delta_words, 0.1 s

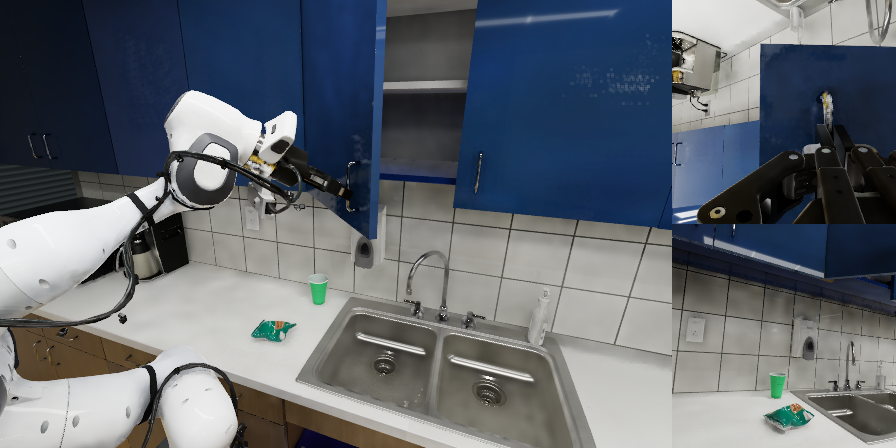R 19 166 683, 79 49 37, -42 0 91, 8. Camera 824, 0 32 95, 100 0 0

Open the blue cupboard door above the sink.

R left 44 up 1 near 14 cw 4 tipright 1 close 7
